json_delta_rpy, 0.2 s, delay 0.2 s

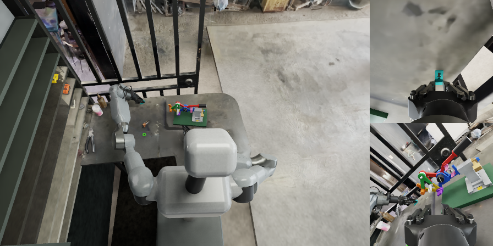R 439 28 133, 86 39 -34, 8 -74 -66, 26. L 730 340 14, 31 -39 -87, 84 55 6, 20. Camera -184 39 1283, 49 -1 -87, -2 -100 0

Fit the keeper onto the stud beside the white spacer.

{"right": {"grip": 0.30}, "left": {"position": {"x": -1.7, "y": 0.0, "z": 20.0}, "rotation": {"roll": -0.1, "pitch": 0.2, "yaw": 0.0}, "grip": 0.00}}
